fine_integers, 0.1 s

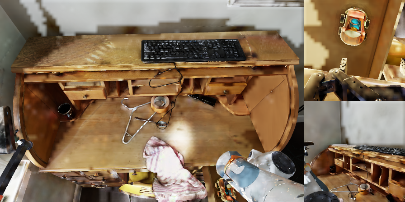R 364 -365 241, 1 0 -100, -24 97 0, 85. Camera 221 21 1082, 57 1 -82, 3 -100 0
36379,-36525,24106,-3824,31045,8,8520

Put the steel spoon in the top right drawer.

38372,-32464,25979,-5325,30756,-307,8482
